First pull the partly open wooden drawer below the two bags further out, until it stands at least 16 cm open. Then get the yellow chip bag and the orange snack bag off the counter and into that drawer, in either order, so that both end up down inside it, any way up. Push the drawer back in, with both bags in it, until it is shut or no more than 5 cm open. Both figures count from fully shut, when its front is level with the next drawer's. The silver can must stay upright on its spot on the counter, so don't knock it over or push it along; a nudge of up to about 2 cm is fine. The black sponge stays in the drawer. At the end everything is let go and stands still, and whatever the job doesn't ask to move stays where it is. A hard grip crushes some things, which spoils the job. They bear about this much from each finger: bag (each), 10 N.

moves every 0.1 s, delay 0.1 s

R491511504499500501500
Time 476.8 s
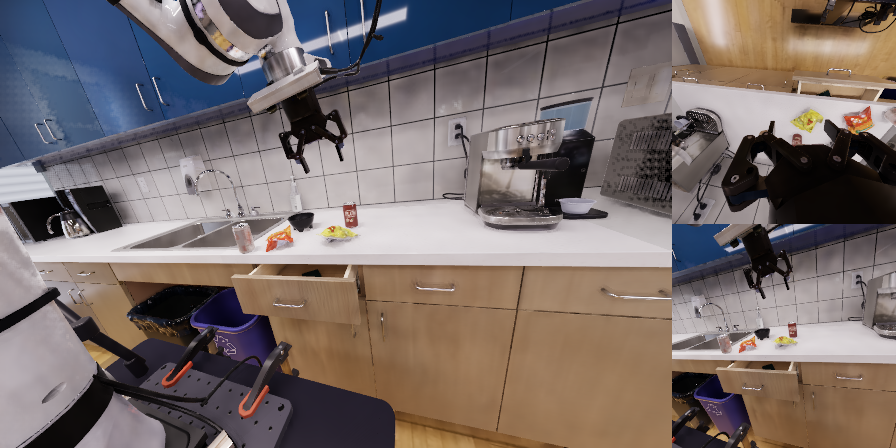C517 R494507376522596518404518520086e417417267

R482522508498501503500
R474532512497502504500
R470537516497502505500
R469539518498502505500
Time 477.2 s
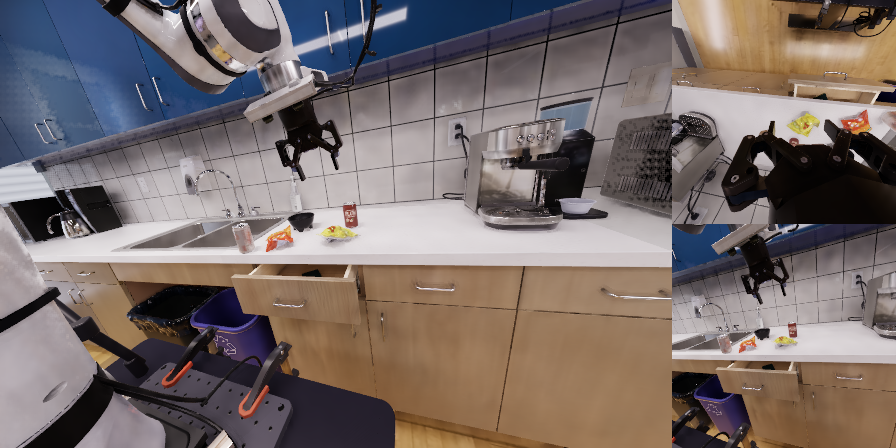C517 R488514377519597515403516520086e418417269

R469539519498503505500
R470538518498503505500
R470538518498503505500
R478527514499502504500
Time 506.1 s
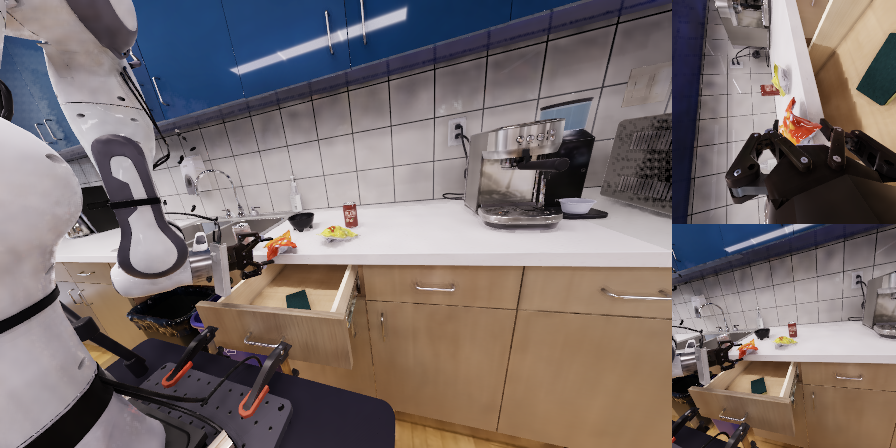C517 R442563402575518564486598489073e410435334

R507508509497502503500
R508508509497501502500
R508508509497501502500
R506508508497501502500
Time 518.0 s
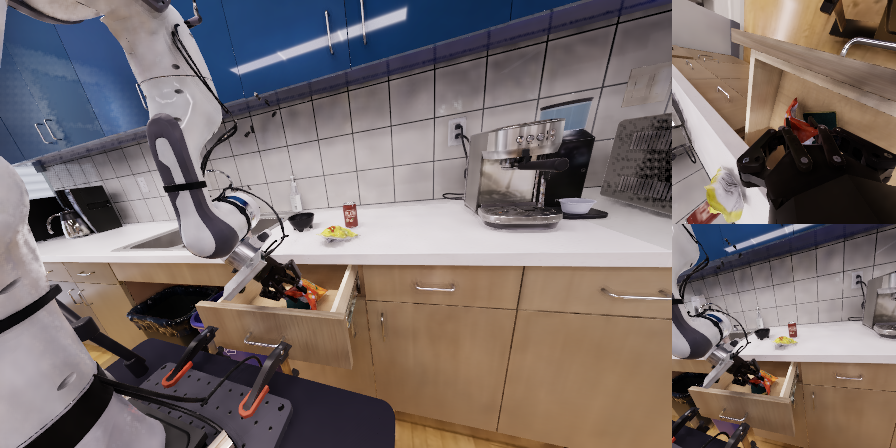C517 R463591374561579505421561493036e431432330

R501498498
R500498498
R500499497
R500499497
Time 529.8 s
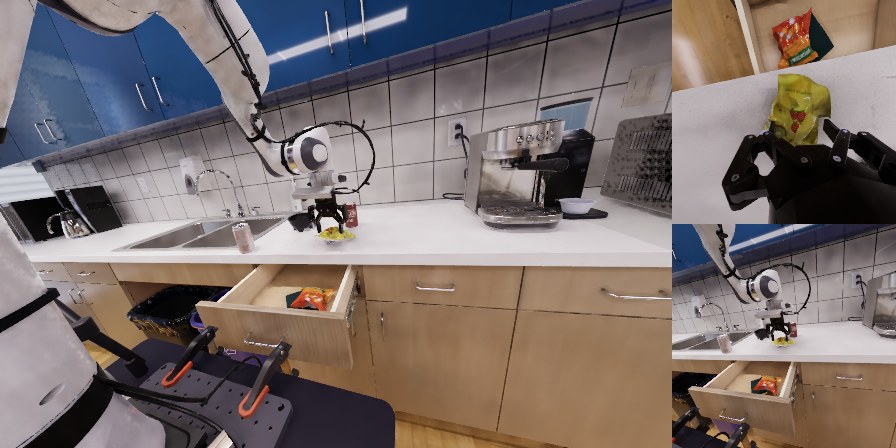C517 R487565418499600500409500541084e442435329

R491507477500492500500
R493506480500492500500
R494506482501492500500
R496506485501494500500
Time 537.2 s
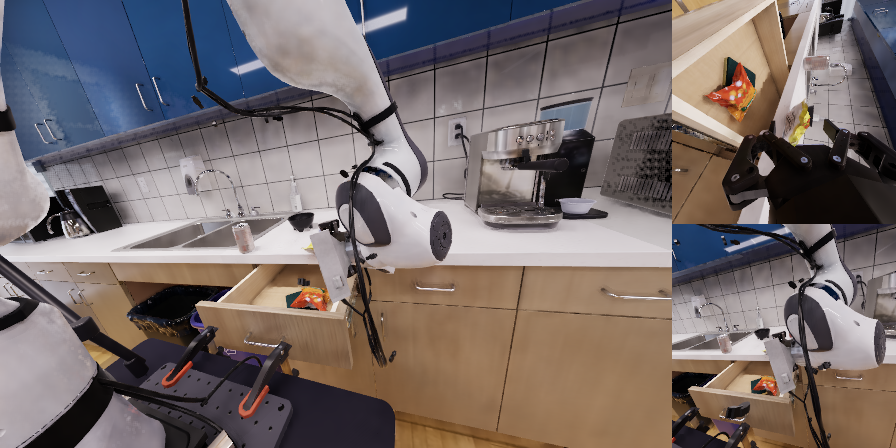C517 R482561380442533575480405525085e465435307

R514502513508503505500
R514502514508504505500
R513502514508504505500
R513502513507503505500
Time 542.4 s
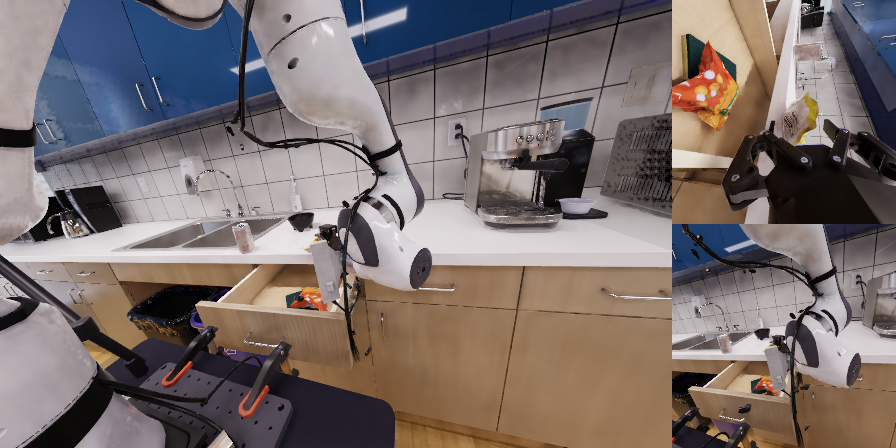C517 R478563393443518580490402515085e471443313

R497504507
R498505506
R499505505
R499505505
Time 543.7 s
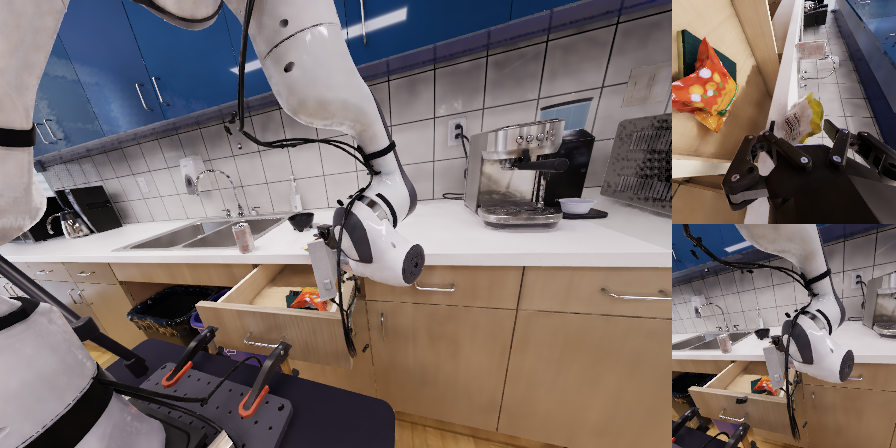C517 R477564395444520580489402517081e470443314

R501500499500500500471
R501500499500500500481
R501500499500500500491
hold
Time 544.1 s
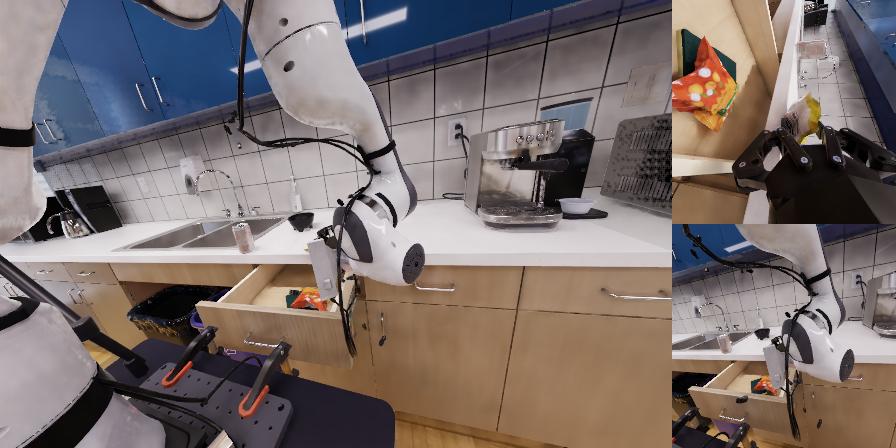C517 R477564395444520580488402517051e470442314

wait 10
R500494499
R499488499499499499500
R499483498
R498479497499498498500
R497483496498498499500
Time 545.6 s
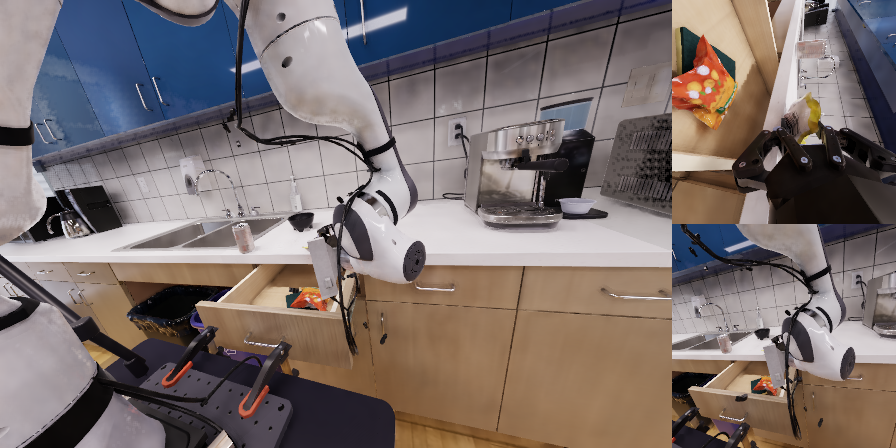C517 R478562395445520581487402516051e469441313

R496488496498498500500
R495494495497498500500
R495497496497498501500
R496499496497498501500
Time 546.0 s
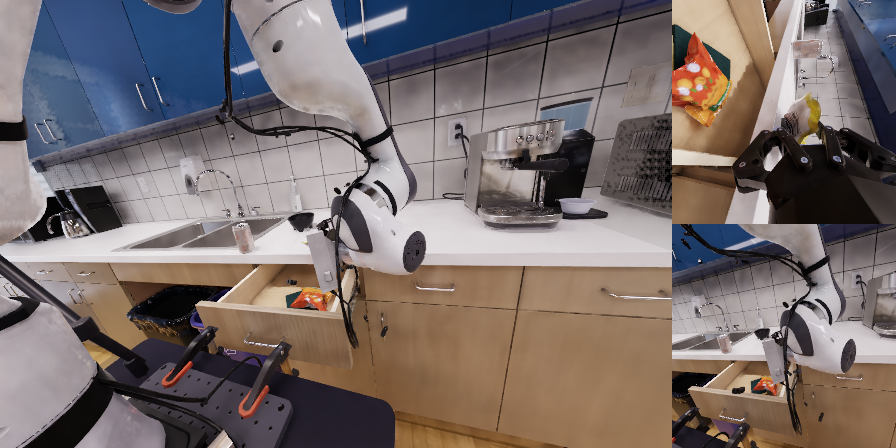C517 R478559395445521581486402516051e467439312

R496499496497498501500
R497499497
R498499498
hold
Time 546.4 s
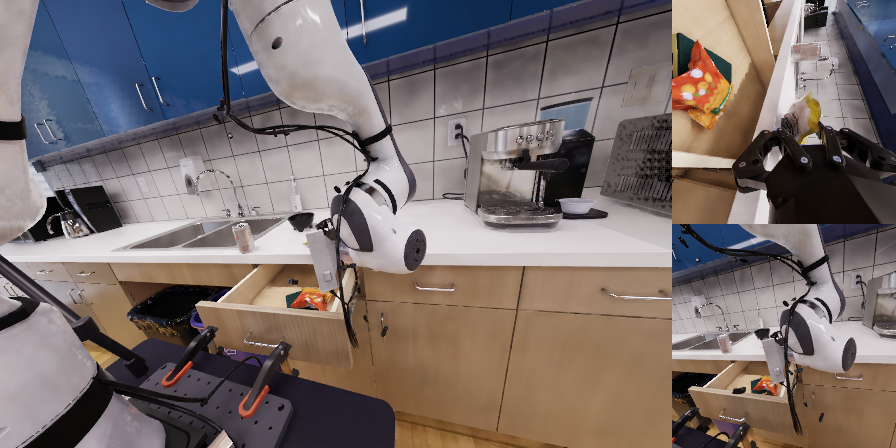C517 R477559394443522579487402518051e467438312

hold
hold
hold
hold
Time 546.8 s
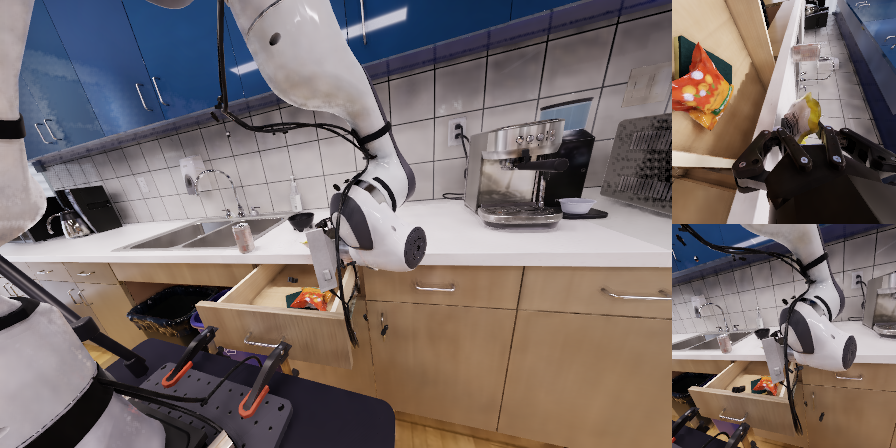C517 R477559394443522579487403518051e466438312

hold
hold
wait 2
R494498492498497497500
R487496484496493494500
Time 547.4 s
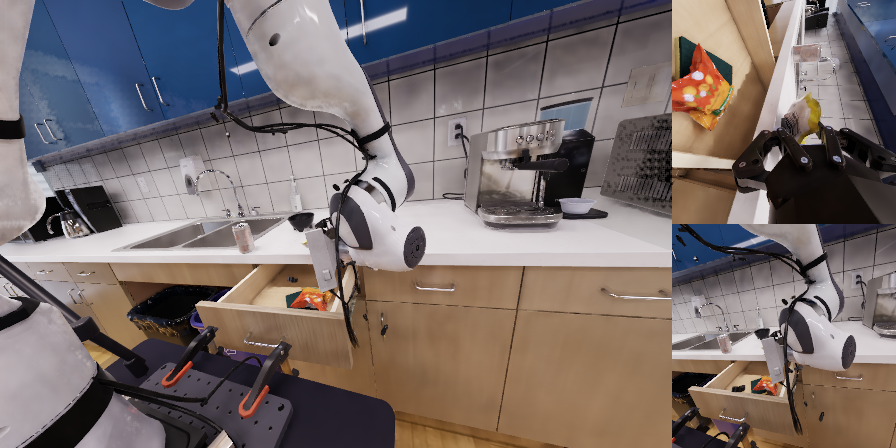C517 R477559394443523579487403519051e465437312

R478493473493489490500
R472489467492487488500
R476487471493489489500
R473486470492489489500
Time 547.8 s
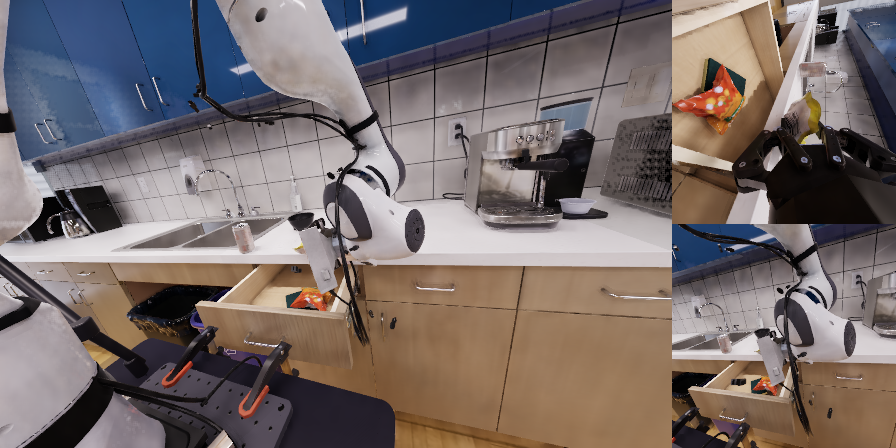C517 R471558386436534569475406523051e460432309

R471488467491487488500
R475491472493490490500
R470496477493489489500
R464503479492488488500
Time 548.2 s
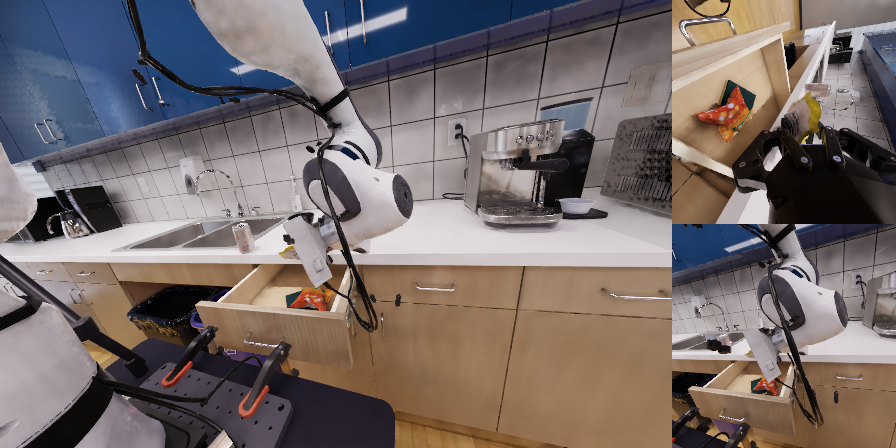C517 R464556378433546558462411526051e451426305

R468505484493490491500
R465512493494491492500
R465518501495492493500
R462525505494491492500
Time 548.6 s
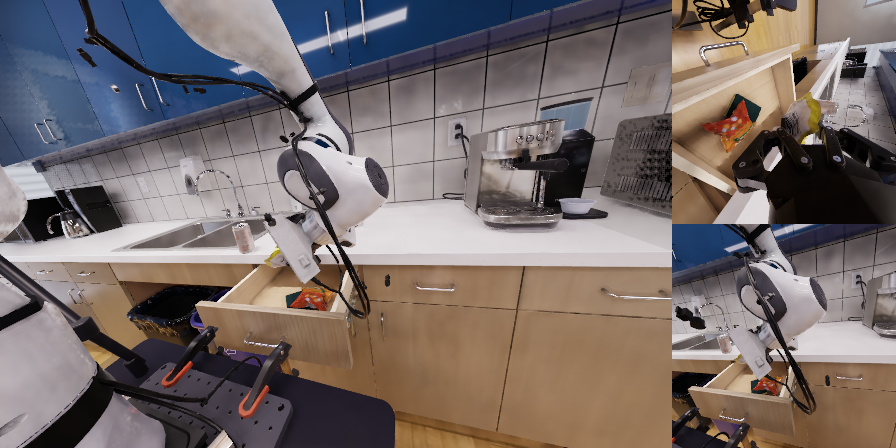C517 R454559375433556548451417528051e444423304

R470521506496493495500
R470522509496494495500
R470525511496495495500
R467530513496495495500
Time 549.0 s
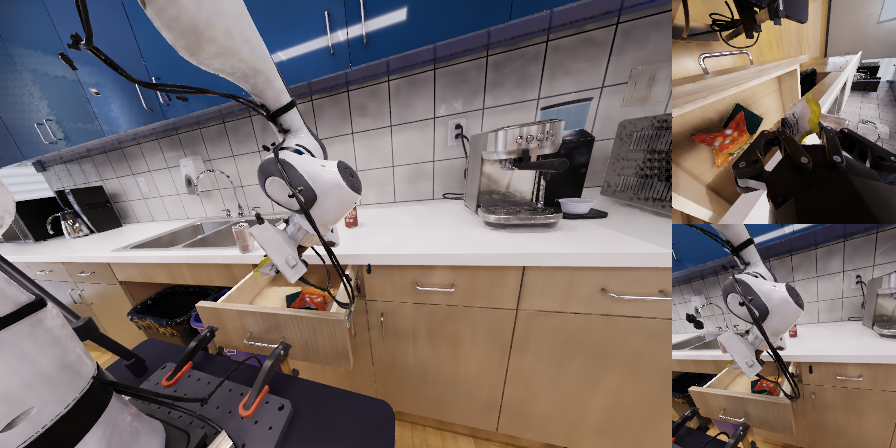C517 R445565376433564539443423528051e442423307

R472525512497496497500
R472529513497495497500
R474533514496495496500
R477533514497496496500
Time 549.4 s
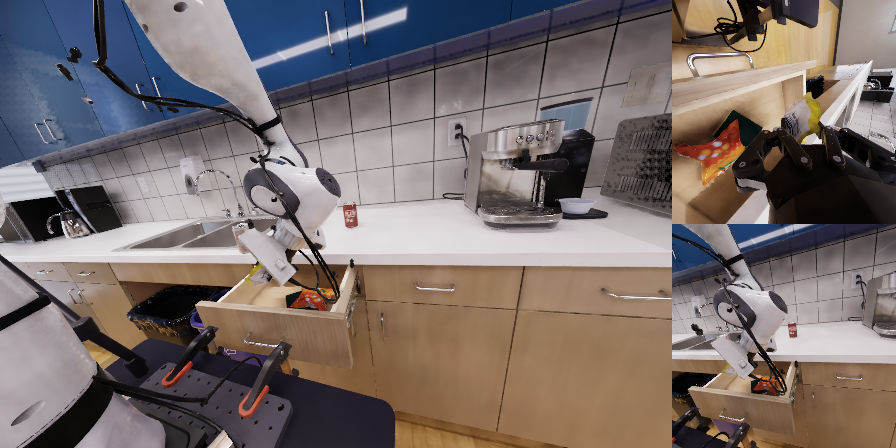C517 R436572378435569531436428527051e440425312

R479534516497496497500
R484533516498497498500
R488530516
R491526515500500500500
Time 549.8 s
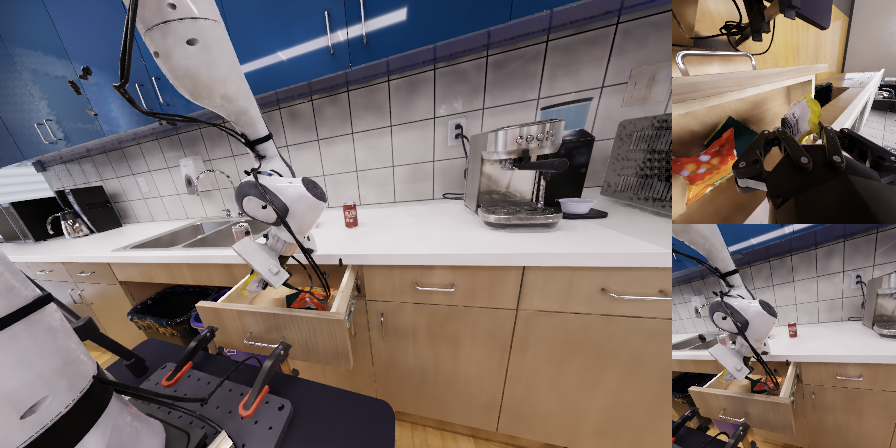C517 R431580379437573525432432526051e441427318

R493523513500500501500
R495521512
R495519512501499500500
R495518512
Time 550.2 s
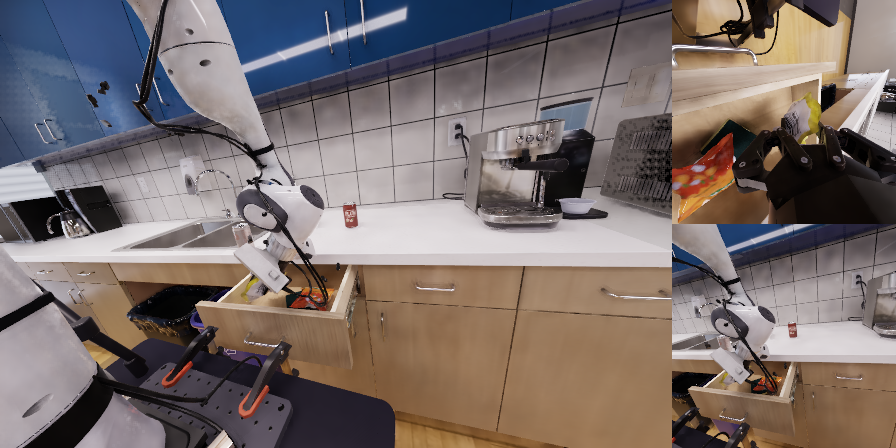C517 R430584380437574523431433528051e442430322

R494518512
R494517511
R495516511502499501500
R496513510
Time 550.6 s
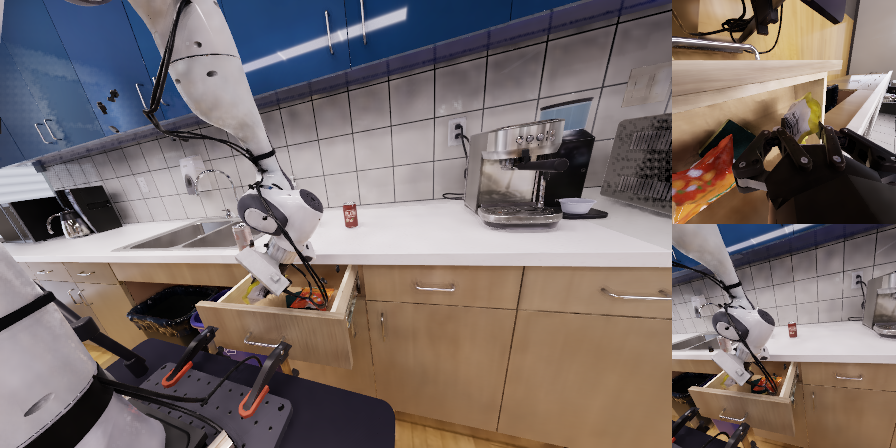C517 R429587381438575522430434527051e443432324

R496511510
R496509509
R496508508
R496507508
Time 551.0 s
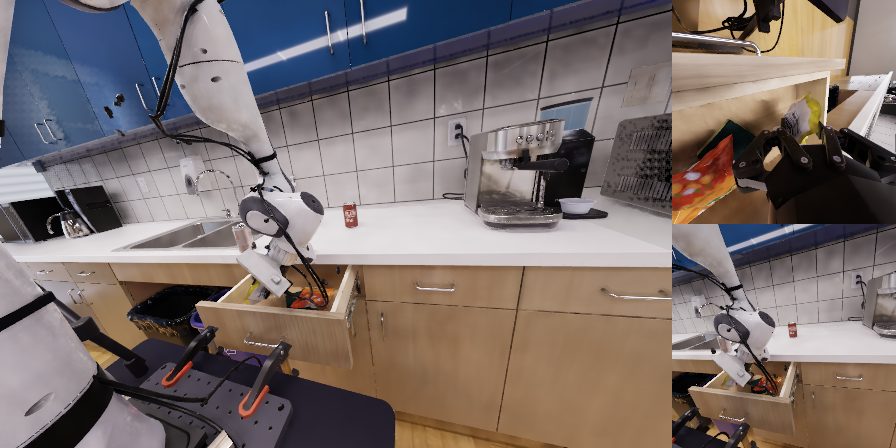C517 R429588381437575522430434527051e444433325

R496507508
R497506507
R498505505
R500503503
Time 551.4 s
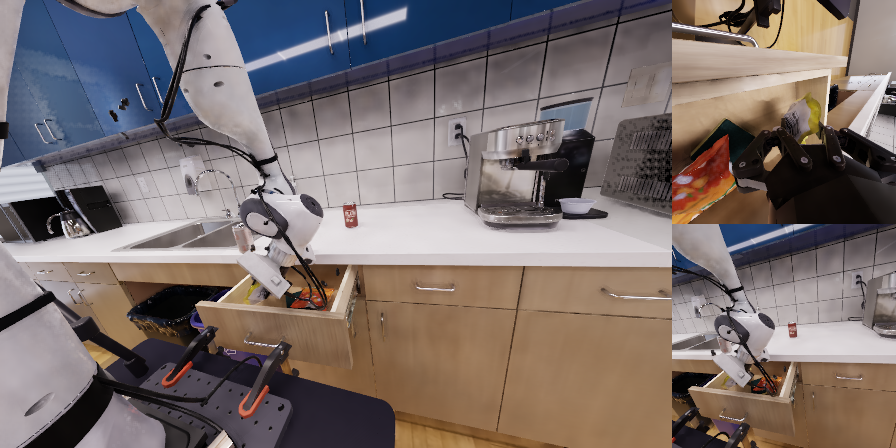C517 R428589383437574523430433526051e445434326

hold
hold
R501498499
R501498499
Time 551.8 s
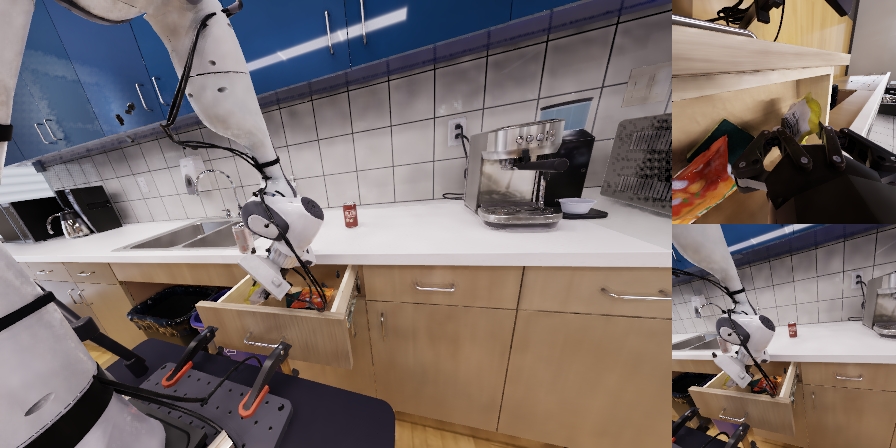C517 R428590384437574523431433525051e445435328

R500498499
R500498499
R500498498
R499498498
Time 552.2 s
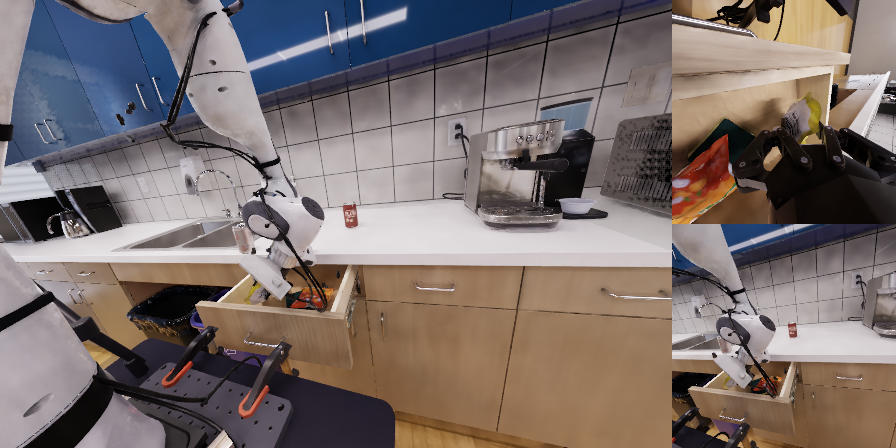C517 R428590383437574523431433526051e446435327

R499498498
R499498498
R499498498
R500498498
R500498498
R500498498
R500498499
R500498499
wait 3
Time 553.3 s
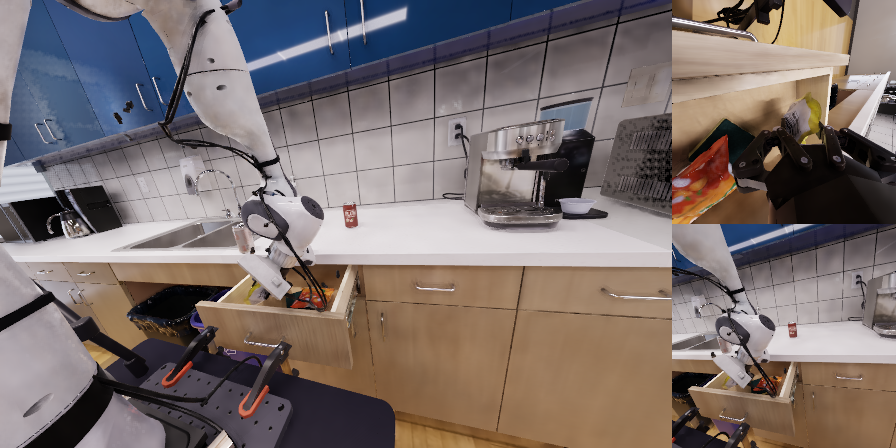C517 R429590383437574523431433525051e445435327

hold
hold
R500501500500500500525
R500501500500500500525
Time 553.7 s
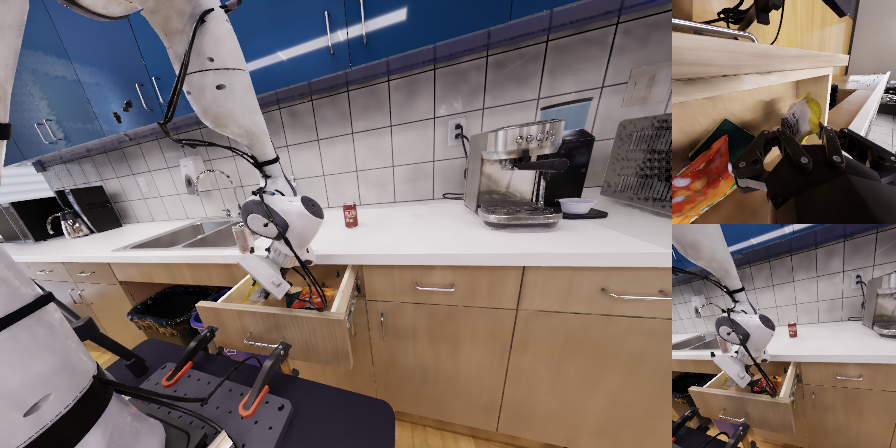C517 R429590383437574523431433525055e445434327

R500501500500500500522
R500501500500500500512
hold
hold
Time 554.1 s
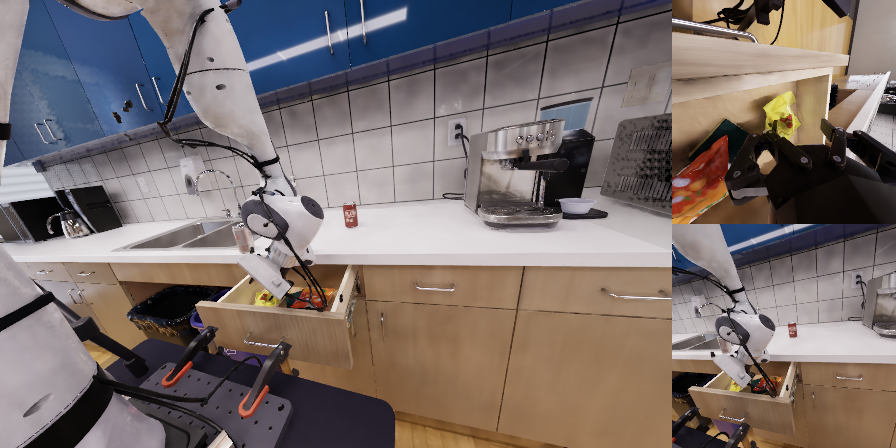C517 R429590383437574523431433525077e445434327

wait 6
R508491498
R516481495
R524471491
R529462488
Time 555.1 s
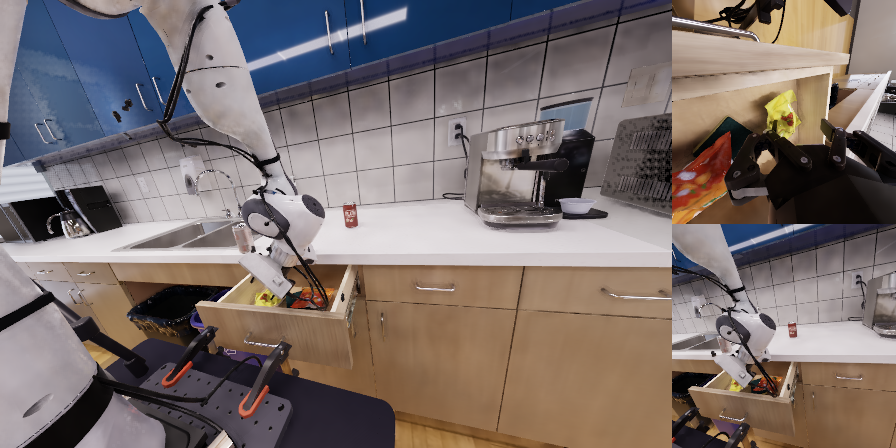C517 R432588383438574524430433525077e445433324

R527460486
R524461486
R513471488
R505481490497499501500
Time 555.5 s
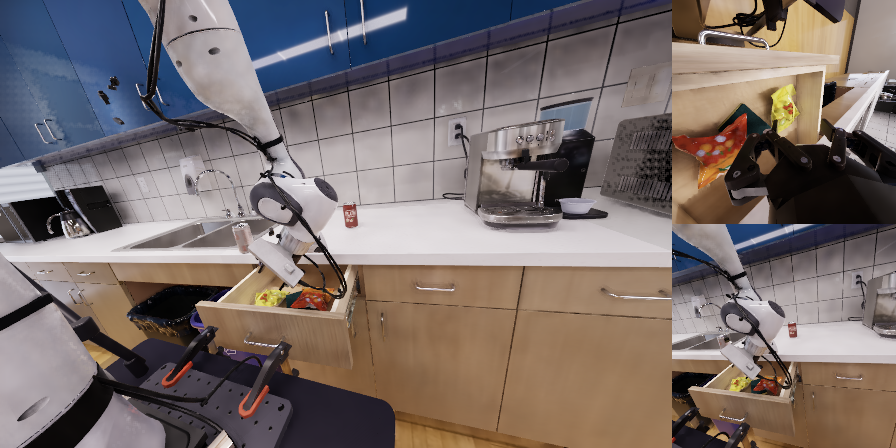C517 R441578381438574526430433524077e444429318

R499490492497499501500
R497494493496499502500
R497496494496499502500
R497496495497499502500
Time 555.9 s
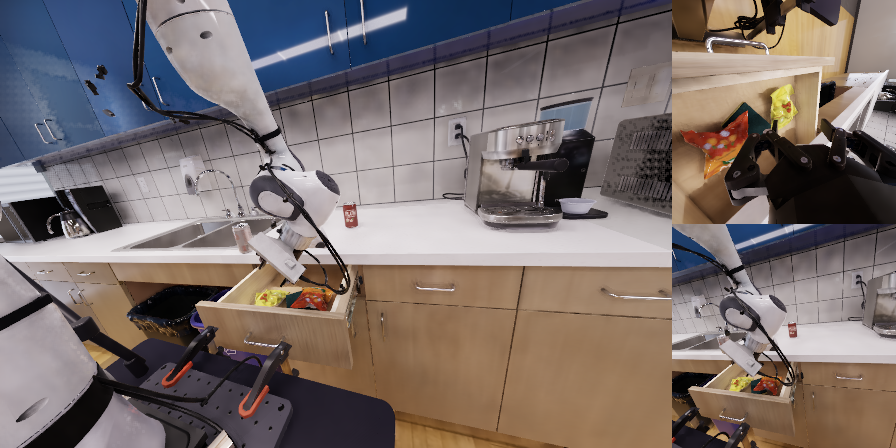C517 R440577380438574525430433525077e443427316

R499496497
R500496498
R501497499
hold
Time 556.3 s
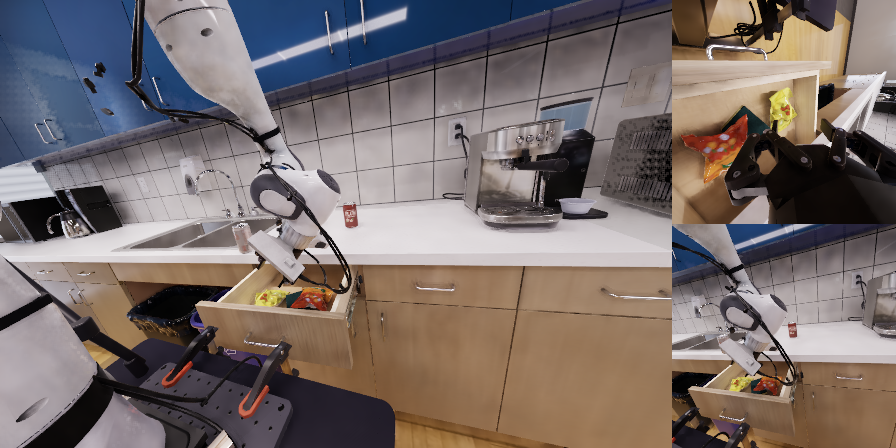C517 R440576379437574523431432526077e442427315

hold
hold
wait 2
R501498496497499496500
R502495492494498492500
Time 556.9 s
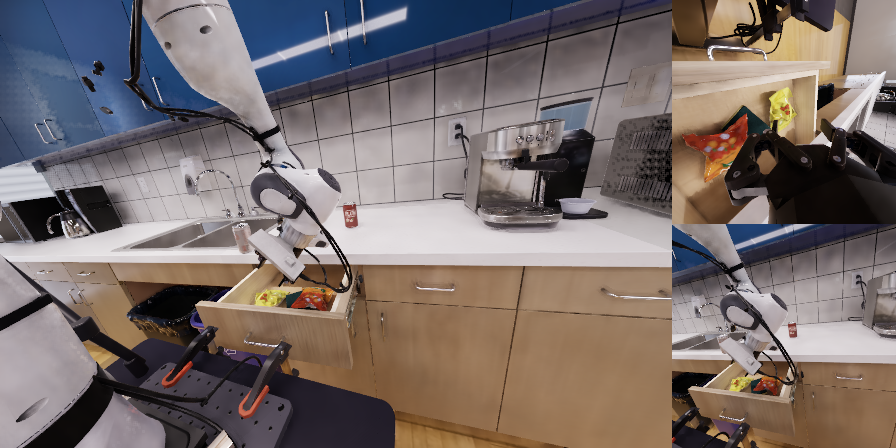C517 R440576379437574523431433526077e441426314

R504491487490496486500
R505489484487495481500
R505487476486495478494
R504487469486495477494
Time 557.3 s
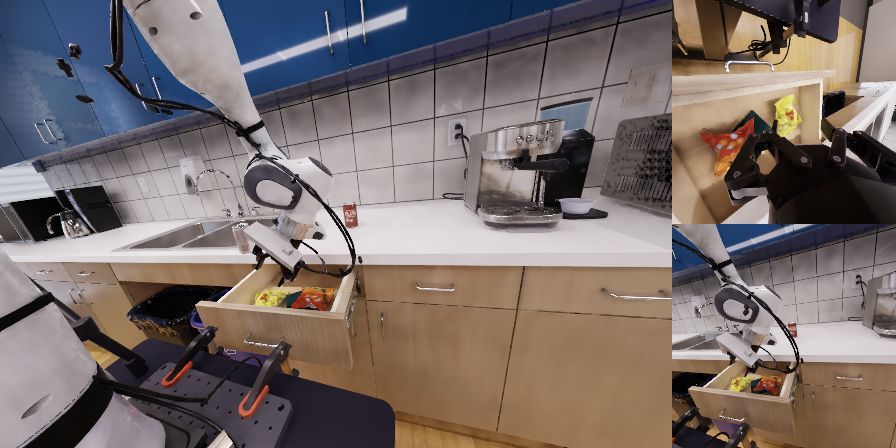C517 R441573374446584509421446529075e436423310

R501491460487495477486
R500496454489496478490
R499499463492497483493
R498501462493497483490
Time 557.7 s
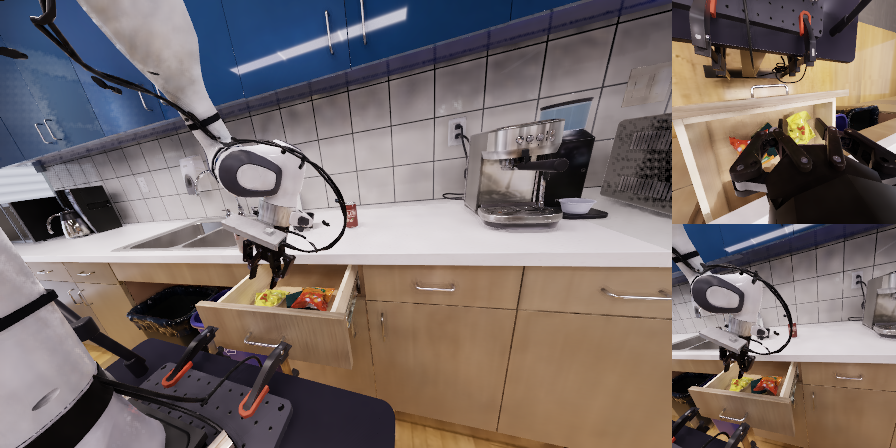C517 R441572361464593492411468531060e429419302

R498502461492496483490
R498502469494497485493
R497506473494497486494
R497511477494496486494
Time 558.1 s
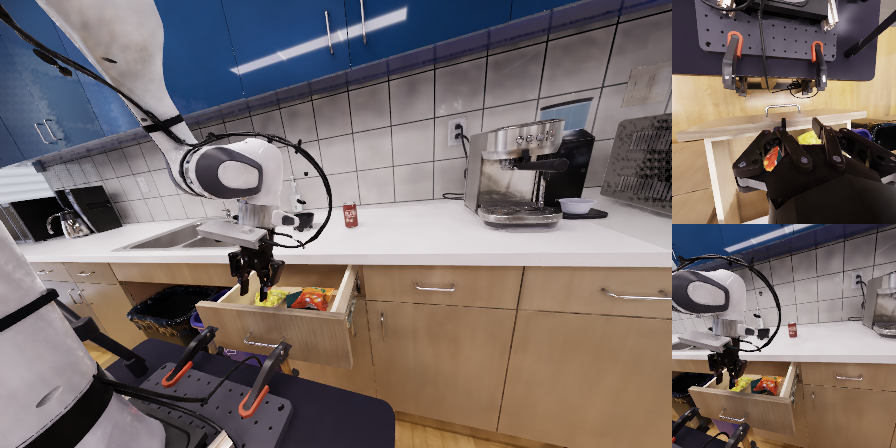C517 R440572350477596481406484530049e425417297

R498519483495497488500
R497524490497497491500
R497526496499498494500
R497525500500499497500
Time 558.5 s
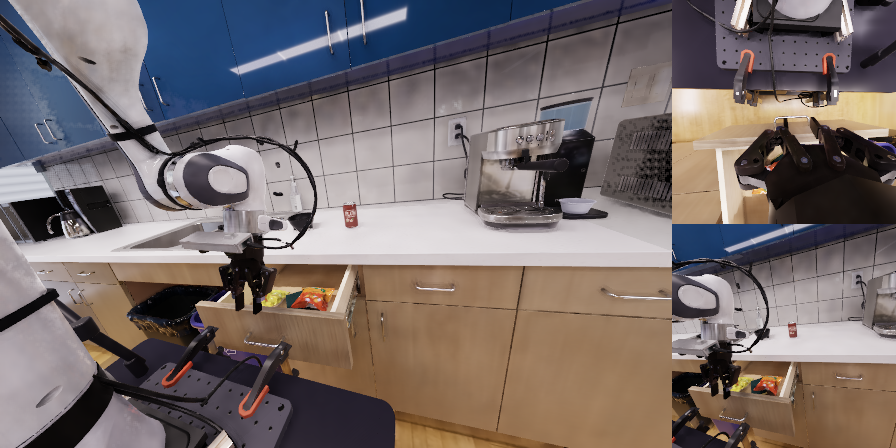C517 R440576343489596475404496528044e424417297

R497524503500499498500
R497521505
R497519506
R498518507500499499500
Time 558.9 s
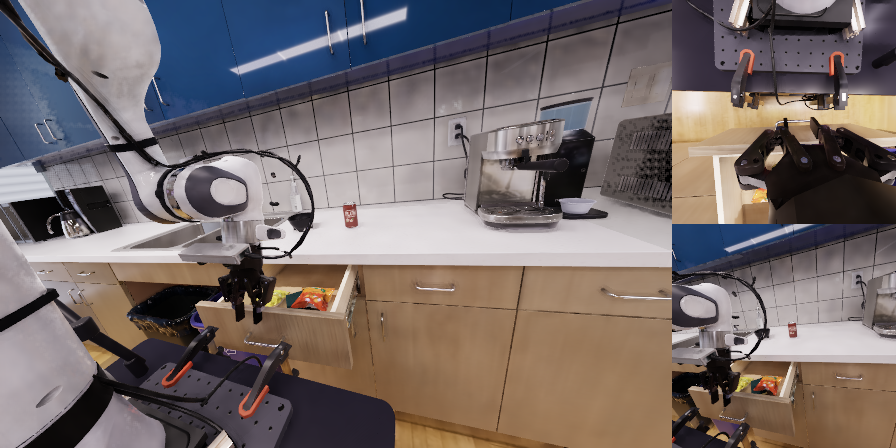C517 R440581342490596474404498527044e426418301

R498518507
R498517508
R498516509501499499500
R499513510
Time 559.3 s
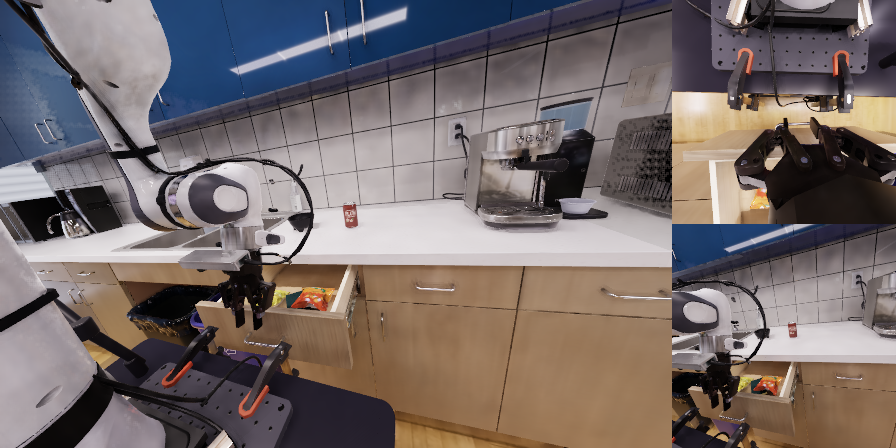C517 R440583341492596473404499527044e428419304

R499511511
R499508511
R499507511
R499507511
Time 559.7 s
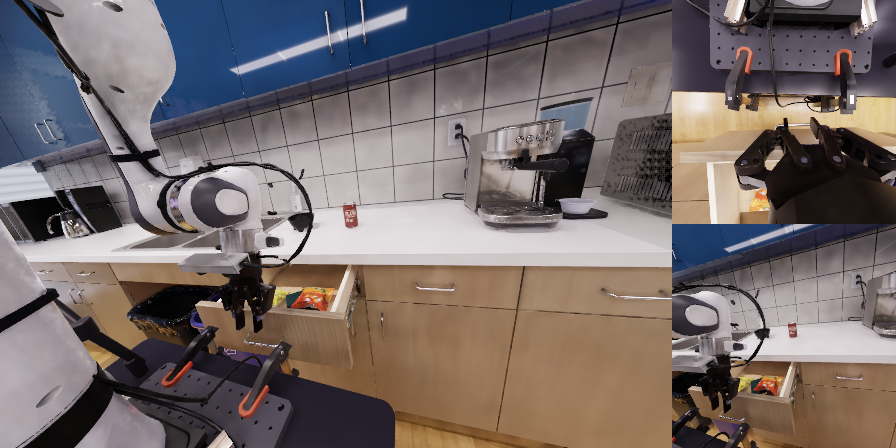C517 R439585341493596472404500527044e429420306

R500507511
R499506509
R500505506
R500503503
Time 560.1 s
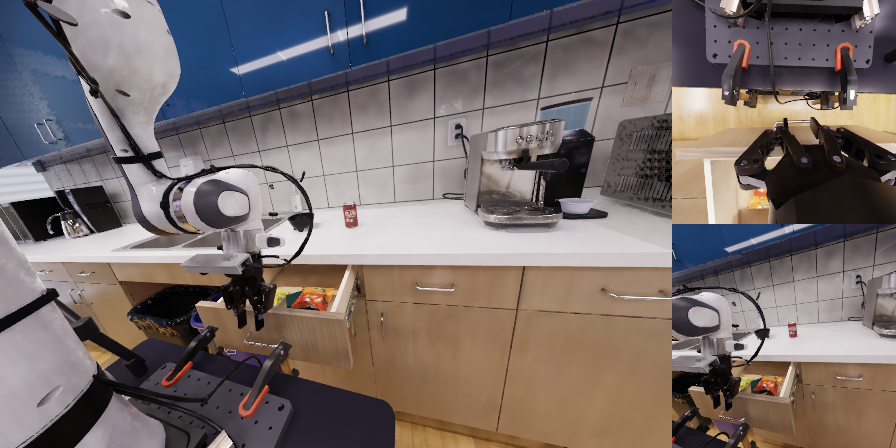C517 R439586343493596474403500526044e429421308

hold
hold
hold
hold
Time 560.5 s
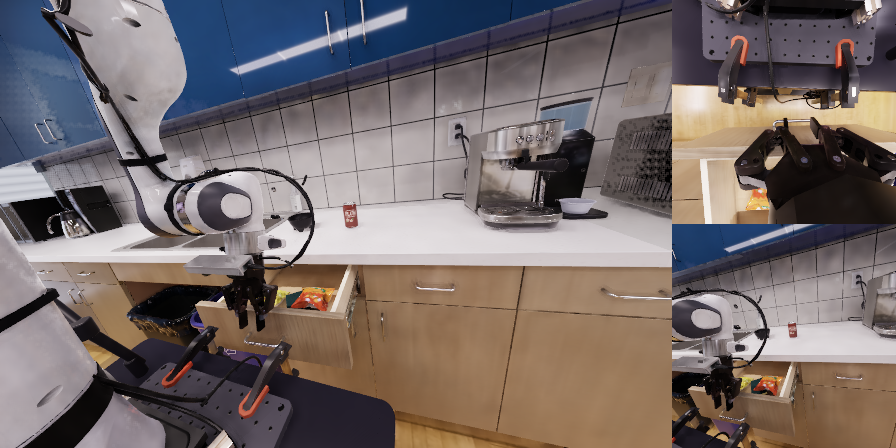C517 R439587344492596474404500526044e430421310

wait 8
R500499498
R500499498
R499500497
R499500498
hold
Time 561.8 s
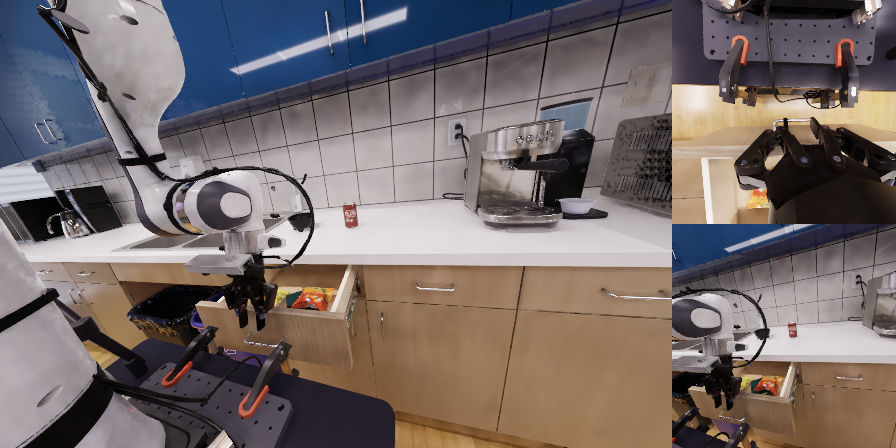C517 R439586343493596474403500526044e430421309

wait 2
R502500506
R504501513
R506501520
R507502525502501500500
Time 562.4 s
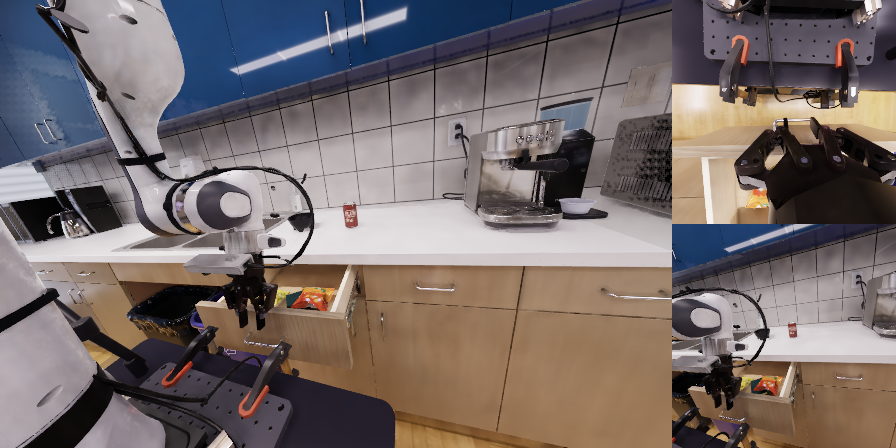C517 R440586345493597475403500526044e430421309

R509505535506501499500
R510508542511501498500
R512511550515500497500
R514512560518500496500
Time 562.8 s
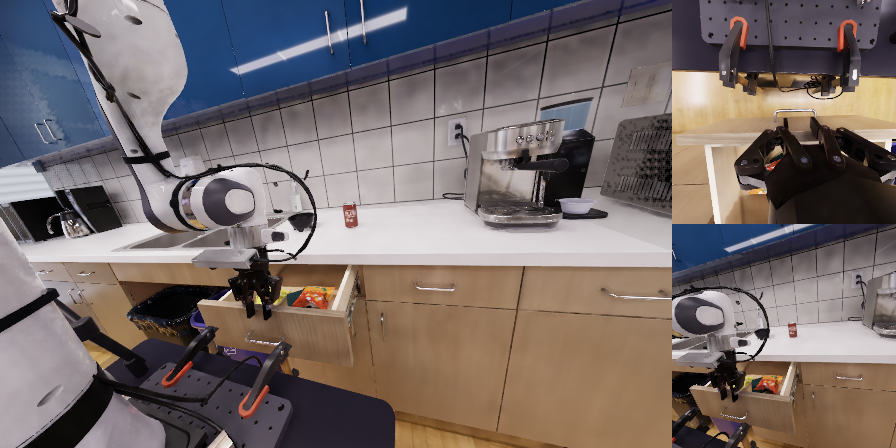C517 R442586353495598483404500526044e430422310

R513511554516500496500
R513512555516500496500
R513513556517500496500
R511513550514500497500
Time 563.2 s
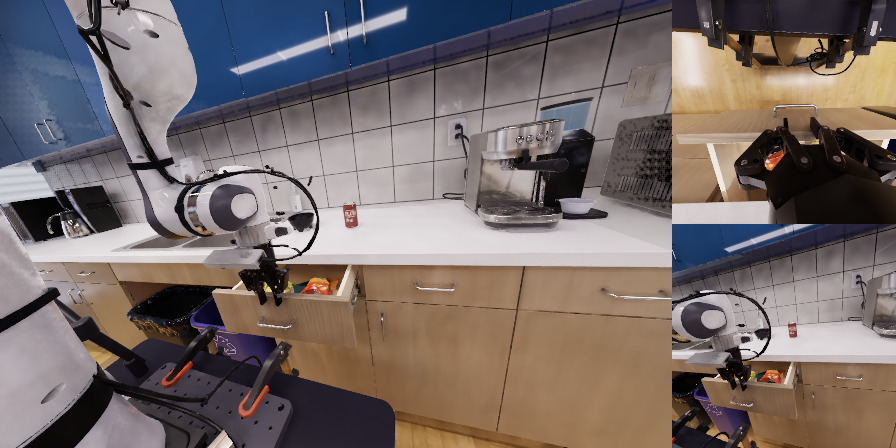C517 R445586364500600498403500526044e432423313

R512514553515500497500
R514515556516500497500
R513514551515500497500
R514515554516500496500
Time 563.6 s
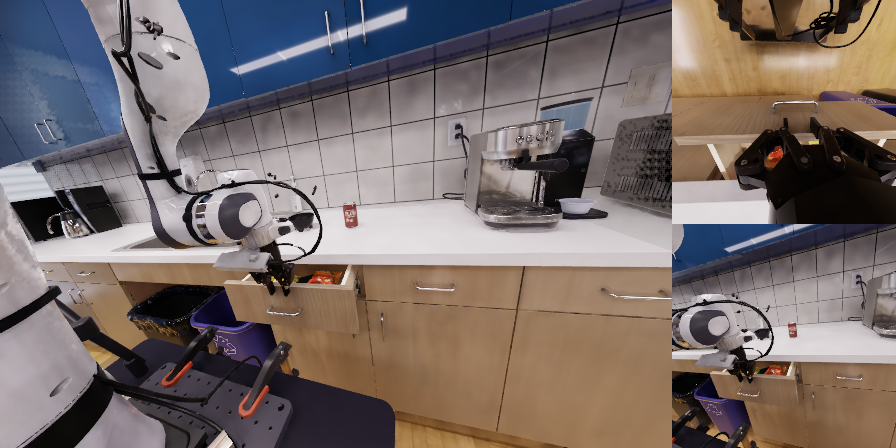C517 R448587377504599515404500526044e433427321

R514515553516500496500
R512515546513500496500
R512515543512500497500
R512515539511501497500
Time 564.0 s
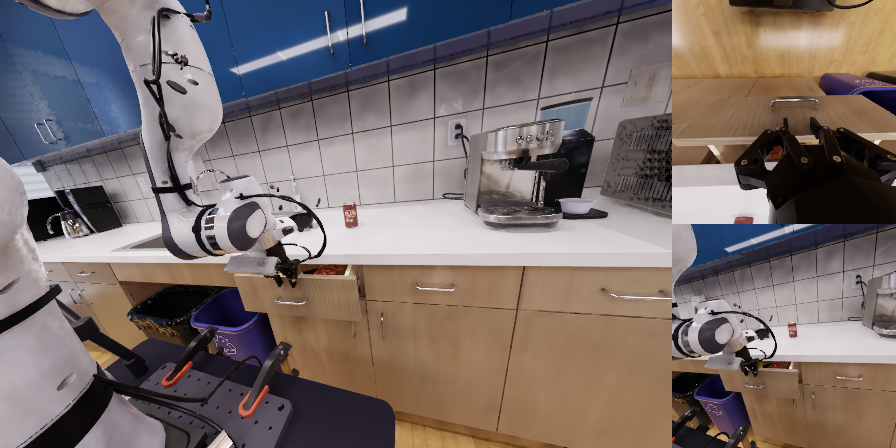C517 R451589387507596528403499525044e433432328

R512513536510501497500
R512513532509501497500
R511512529507501497500
R511512526507501497500
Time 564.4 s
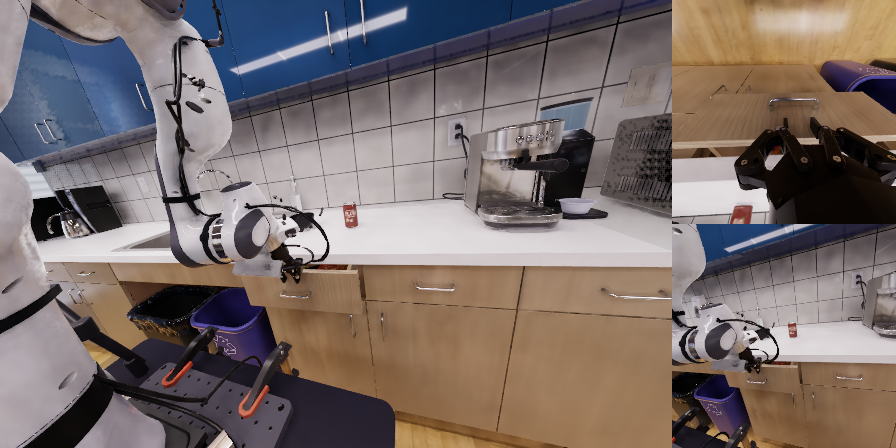C517 R452590394508593536403498525044e434436334

R511511524506501497500
R511511522506501497500
R510511522505501497500
R510511521505501497500
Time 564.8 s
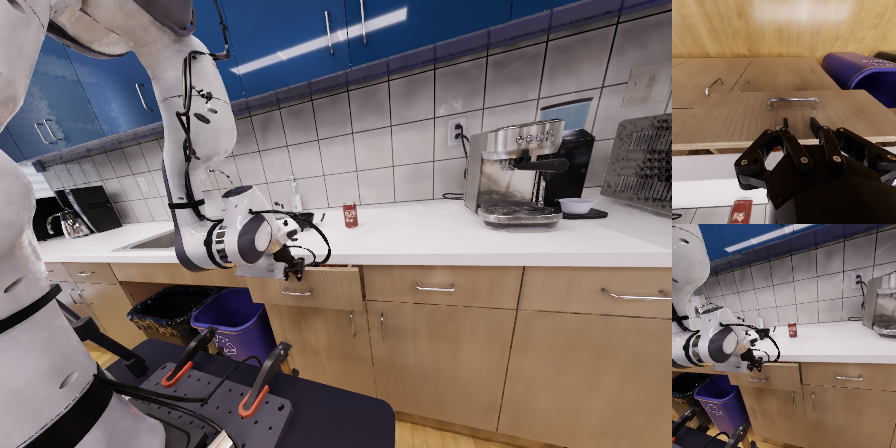C517 R453590397509591541403498525044e434439337

R510510518504501497500
R509509516503501498500
R509509513502501498500
R509508512
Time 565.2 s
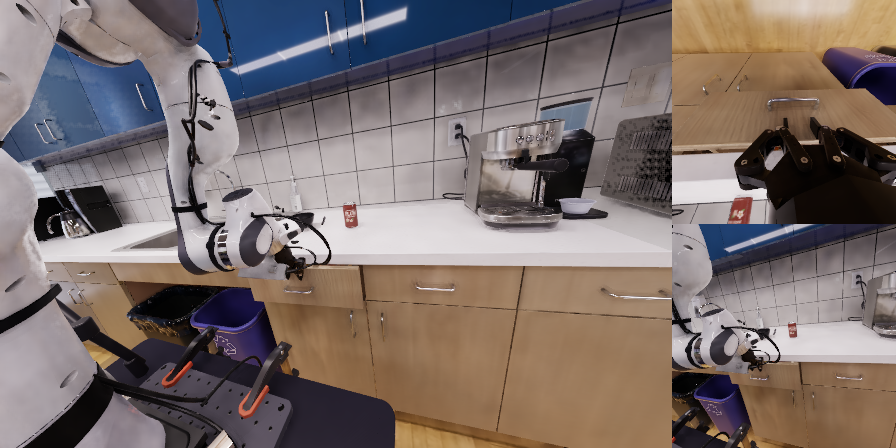C517 R453591399510590543403498525044e434440338

R508508511
R508508511
R508508510
R506506508
